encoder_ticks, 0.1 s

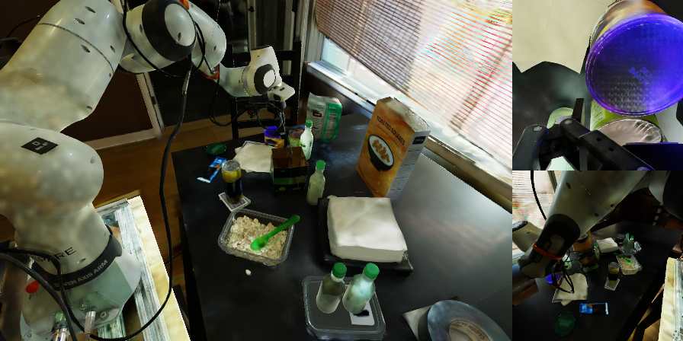R joints 43 62 -23 -73 6 139 64, 709 314 66, 22 -17 -96, 57 82 -1, 87. Camera 151 -395 629, 39 65 -65, 85 -52 -1
2541,2758,1791,1220,2119,3627,2776,87

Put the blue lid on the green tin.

2542,2763,1794,1226,2121,3628,2778,88
